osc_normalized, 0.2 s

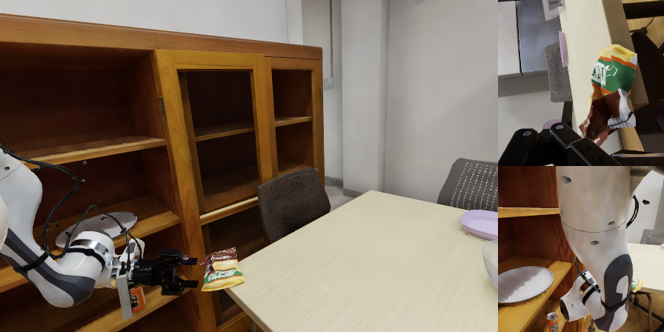R 500 24 28, 31 -94 -13, 4 15 -99, 75. Camera -13 -340 466, 92 32 -23, 30 -95 -10

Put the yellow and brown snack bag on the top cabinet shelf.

[0.025, -0.076, -0.003, -0.002, 0.004, 0.005, -0.71]
